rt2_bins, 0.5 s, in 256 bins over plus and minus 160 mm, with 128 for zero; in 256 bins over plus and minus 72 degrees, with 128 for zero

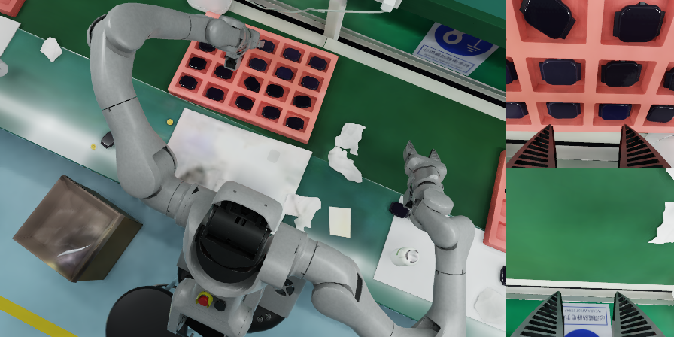R 456 -367 173, 71 3 -71, -5 100 0, 62. L 618 266 101, 50 5 -87, -8 100 0, 78. Camera -70 -63 1392, 21 10 -97, 41 -91 -1

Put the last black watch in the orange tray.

1 128 128 128 128 128 128 123 128 128 128 128 128 128 85
